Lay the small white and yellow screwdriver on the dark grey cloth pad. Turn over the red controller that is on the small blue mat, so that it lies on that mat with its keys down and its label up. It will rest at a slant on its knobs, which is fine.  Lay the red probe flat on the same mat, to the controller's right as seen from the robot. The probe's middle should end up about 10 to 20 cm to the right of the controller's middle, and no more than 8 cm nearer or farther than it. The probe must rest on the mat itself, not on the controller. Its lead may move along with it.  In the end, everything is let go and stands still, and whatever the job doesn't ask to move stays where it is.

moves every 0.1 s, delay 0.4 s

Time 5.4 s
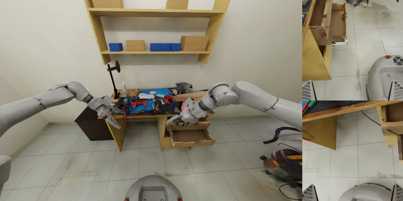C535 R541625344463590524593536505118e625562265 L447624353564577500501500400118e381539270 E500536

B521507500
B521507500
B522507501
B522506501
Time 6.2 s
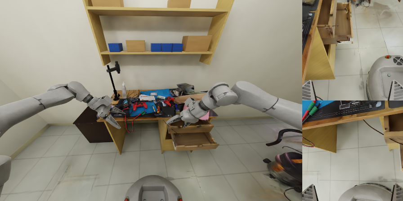C536 R540624350463590524593536506118e625561272 L446623359564577501501500400118e381538276 E500536

B521507500
B521507500
B521507500
B521506500
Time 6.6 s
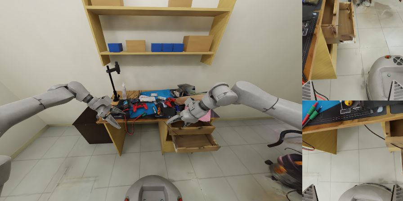C536 R543623346463590524593536505118e627560268 L449622356564577500500500400118e383537274 E500536

B521506500
B521506500
B522507500
B522507500
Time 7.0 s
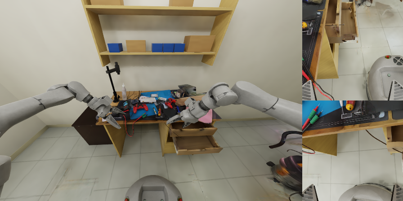C536 R537626346463590524593536505118e621563267 L443626355564577500501500400118e378540272 E500536

B522507500
B522507500
B521507500
B521506500
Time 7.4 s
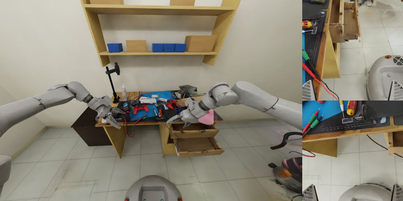C535 R545626353463590524593536506118e629563275 L451626362564577501501500400118e385540279 E500536

B521506500
B521506500
B521507500
B521507500
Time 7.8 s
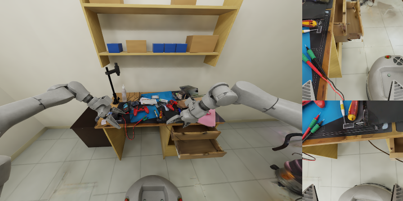C535 R541624348463590524593536505118e626561269 L447623357564577501501500400118e382538274 E500536

B521507500
B521507500
B521507500
B521506500
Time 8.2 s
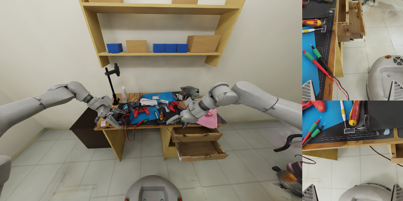C536 R542627342463590524593536505118e626564264 L448626352564577500500500400118e382540270 E500536

B522506500
B522506500
B522507500
B522507500
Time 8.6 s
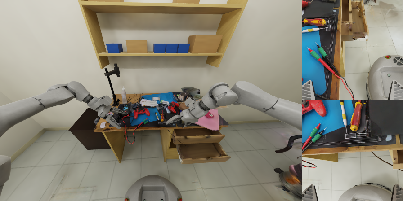C536 R541623348464590524593536505118e624560269 L447623358564577500500500400118e380537275 E500536

B521507500
B521507500
B521507500
B521507500
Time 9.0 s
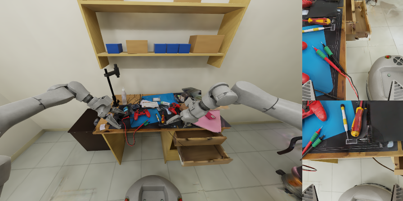C535 R541622354463590523593536506118e626559277 L447621363564577501502500400118e382536279 E500536

B521506500
B521506500
B521506500
B521507500
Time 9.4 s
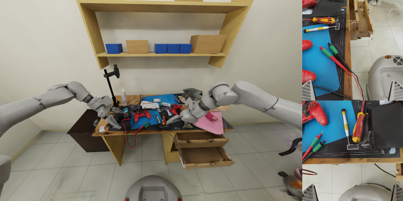C536 R543621351463590523593536506118e627558273 L449620360564577501501500400118e383535276 E500536

B521507500
B521507500
B522507500
B522506500
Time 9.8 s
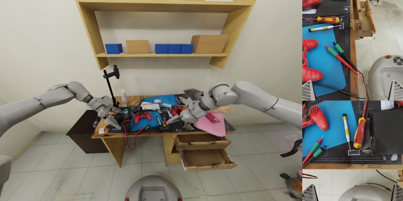C536 R546623349463590523593536506118e630560271 L452623357564577501501500400118e386537274 E500536

B522506500
B521506500
B521507500
B521507500
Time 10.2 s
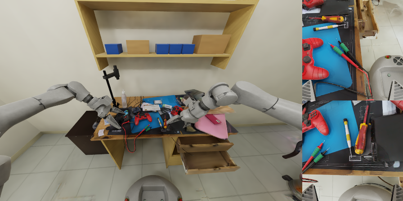C535 R543623347463590524593536506118e627560269 L449623356564577501501500400118e383537273 E500536

B521507500
B521507500
B521507500
B521507500
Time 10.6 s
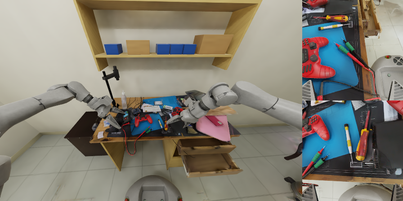C535 R541624347464590524593536505118e625561268 L447624357564577500500500400118e381538274 E500536

B521506500
B522506500
B522506500
B522507500
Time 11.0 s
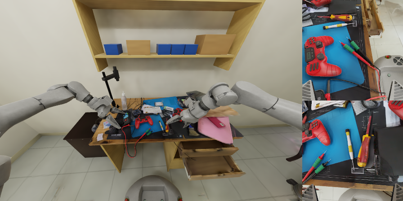C535 R539622348463590523593536506118e623559270 L445621357564577501501500400118e379536273 E500536

B521507500
B521507500
B521507500
B521507500
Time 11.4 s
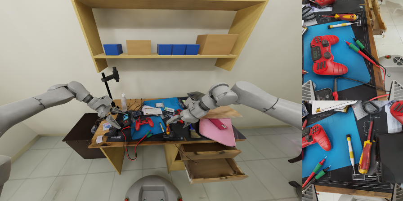C535 R541625348463590524593536505118e625562269 L447624357564577500500500400118e381538274 E500536

B521507500
B521506500
B521506500
B517505500
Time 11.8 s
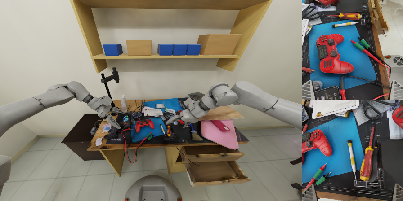C535 R545624350463590524593536506118e629561272 L451623359564577501501500400118e385537276 E500536

B512504500
B507503500
hold
hold
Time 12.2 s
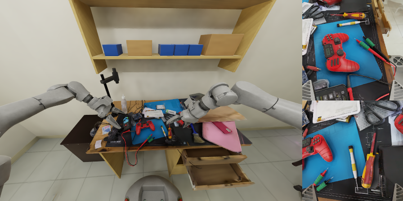C536 R536625350463590524593536505118e621562271 L442625360564577500501500400118e377539276 E500536

hold
hold
R493508505500498495460
R487516510499496491460
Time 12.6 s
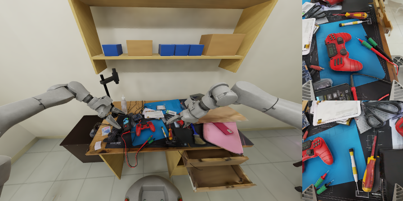C536 R542629348463590523593536506118e626566272 L448629357564577501501500400118e383543273 E500536

R478512531503492484460
R472514543504490480460e463448585
R471519546504487475460e447438595
R474523547505486471484e429435596
R482528547506489477500e437453573
